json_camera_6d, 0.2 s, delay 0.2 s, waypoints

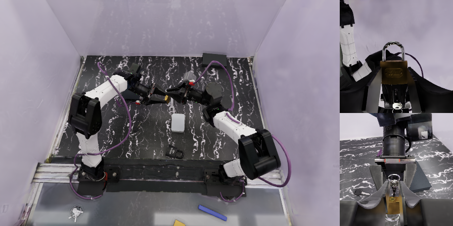R -5 -95 800, -95 -30 8, 31 -87 38, 14. L -23 -68 866, 86 43 29, 31 -87 38, 36. Camera 929, 0 -46 -89
{"right": {"position": [-0.005, -0.095, 0.800], "rotation": [0.041, -0.383, -0.923, 0.312, -0.872, 0.376], "gripper": 0.014}, "left": {"position": [-0.023, -0.068, 0.866], "rotation": [-0.418, 0.232, 0.878, 0.307, -0.874, 0.377], "gripper": 0.036}}

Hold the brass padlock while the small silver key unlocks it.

{"right": {"position": [-0.007, -0.091, 0.806], "rotation": [0.044, -0.381, -0.924, 0.309, -0.874, 0.375], "gripper": 0.000}, "left": {"position": [-0.023, -0.067, 0.868], "rotation": [-0.424, 0.225, 0.877, 0.316, -0.871, 0.376], "gripper": 0.000}}
